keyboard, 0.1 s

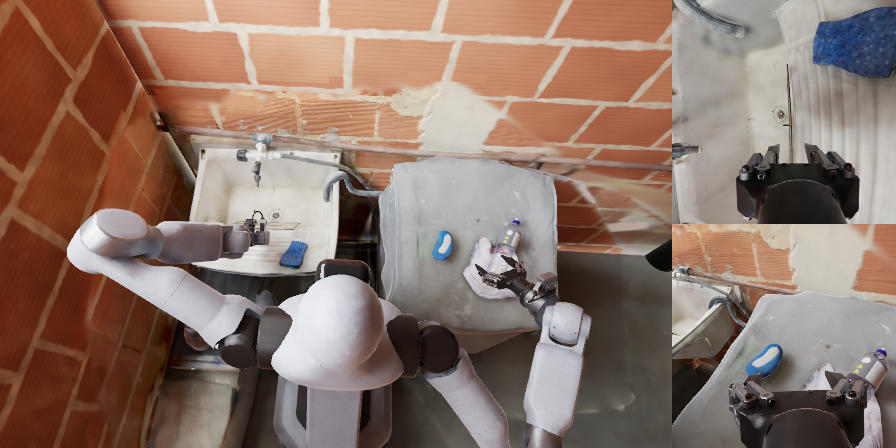R 483 1062 430, -27 56 78, 95 1 32, 90. L -269 1197 598, 2 84 53, -5 53 -84, 38. Camera 1220, 1 89 46, 100 -1 0

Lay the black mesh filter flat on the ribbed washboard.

L> f6 w4 x1
